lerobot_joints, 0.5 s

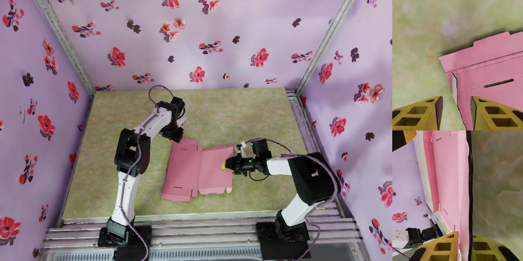R joints 13 96 32 9 -55 41, 266 -98 57, 13 88 -46, -7 -46 -89, 2. L joints -23 129 107 -64 0 3, 418 127 53, 7 -2 -100, -44 -90 -1, 27. Camera -150 43 986, 55 -2 -84, -3 -100 1
{"right_j1.pos": 13.3, "right_j2.pos": 95.6, "right_j3.pos": 31.8, "right_j4.pos": 9.0, "right_j5.pos": -55.1, "right_j6.pos": 41.3, "right_grip.pos": 2, "left_j1.pos": -23.1, "left_j2.pos": 128.5, "left_j3.pos": 107.2, "left_j4.pos": -63.9, "left_j5.pos": 0.0, "left_j6.pos": 3.0, "left_grip.pos": 30}

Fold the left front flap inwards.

{"right_j1.pos": 13.3, "right_j2.pos": 95.6, "right_j3.pos": 31.8, "right_j4.pos": 9.0, "right_j5.pos": -55.1, "right_j6.pos": 41.3, "right_grip.pos": 0, "left_j1.pos": -22.8, "left_j2.pos": 129.7, "left_j3.pos": 102.9, "left_j4.pos": -58.5, "left_j5.pos": 0.3, "left_j6.pos": 3.5, "left_grip.pos": 30}
